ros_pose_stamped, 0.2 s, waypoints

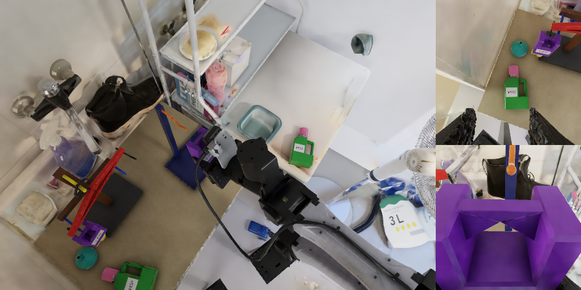R 294 -89 355, 87 26 -42, 29 -96 1, 56. L 118 250 453, 49 39 -78, 63 -78 0, 42. Camera 71 30 987, 32 -23 -92, -58 -81 0
right_pose: {position: {x: 0.2944, y: -0.0888, z: 0.3550}, orientation: {x: -0.835, y: -0.126, z: -0.531, w: 0.075}}
right_gripper: {position: 0.0561}
left_pose: {position: {x: 0.1176, y: 0.2495, z: 0.4531}, orientation: {x: -0.889, y: -0.315, z: -0.314, w: 0.109}}
left_gripper: {position: 0.0419}

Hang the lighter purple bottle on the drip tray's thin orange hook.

right_pose: {position: {x: 0.3004, y: -0.0913, z: 0.3629}, orientation: {x: -0.835, y: -0.111, z: -0.535, w: 0.068}}
right_gripper: {position: 0.0155}
left_pose: {position: {x: 0.1176, y: 0.2491, z: 0.4531}, orientation: {x: -0.889, y: -0.317, z: -0.313, w: 0.108}}
left_gripper: {position: 0.0422}
